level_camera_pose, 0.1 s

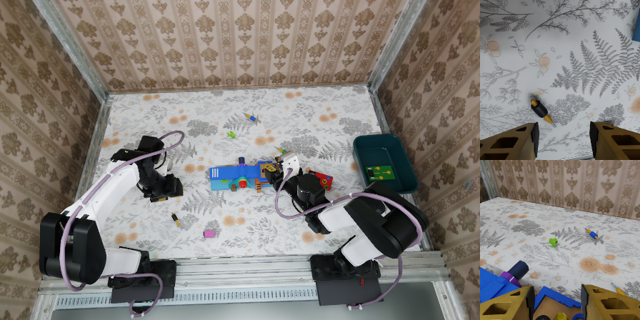R 86 807 447, -51 16 84, 86 2 52, 35. L -236 840 350, 23 97 3, 96 -23 13, 38. Camera 939, -2 87 49, 100 2 0
R521702362449516584586502552035 L441710338523597503596477513038

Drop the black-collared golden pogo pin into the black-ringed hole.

L438713333521597486593484534038
